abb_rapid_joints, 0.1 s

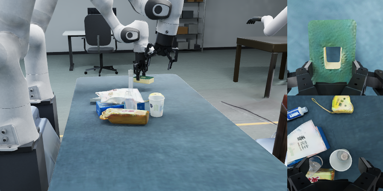R joints -6 20 23 -103 5 116 -107, 581 -59 223, -15 17 -97, 95 -23 -19, 85. L joints 10 25 -1 -120 -3 144 8, 574 340 74, -1 -4 -100, -66 -75 4, 60. Camera 278 -1250 477, 18 93 -30, 98 -19 0
T_ROB_R: MoveAbsJ [-5.8,20.4,22.6,-103.3,4.7,116.3,-107.1], vmax, fine, tool0;
T_ROB_R: g_MoveTo 84.9;
T_ROB_L: MoveAbsJ [10.4,25.1,-1.0,-119.8,-2.8,143.7,7.9], vmax, fine, tool0;
T_ROB_L: g_MoveTo 59.8;

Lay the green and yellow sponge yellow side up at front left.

T_ROB_R: MoveAbsJ [-7.0,27.4,24.2,-93.2,13.3,107.4,-104.0], vmax, fine, tool0;
T_ROB_L: MoveAbsJ [15.7,22.5,-4.5,-115.8,-13.2,132.0,12.3], vmax, fine, tool0;
T_ROB_L: g_MoveTo 59.6;
